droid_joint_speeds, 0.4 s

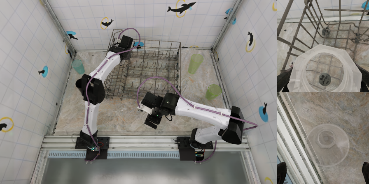R joints 66 77 65 -63 -1 -1, 112 -51 151, 10 25 -96, 92 -40 -1, 96. L joints -26 128 122 -48 -31 -17, 546 149 186, 67 26 -69, 14 -96 -23, 71. Camera -177 -10 954, 49 4 -87, 1 -100 -4

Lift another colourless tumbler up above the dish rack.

[0.00, 0.00, 0.00, 0.00, 0.00, 0.00, 0.00, 0.00, 0.00, 0.01, -0.01, 0.00, 0.00, 0.69]
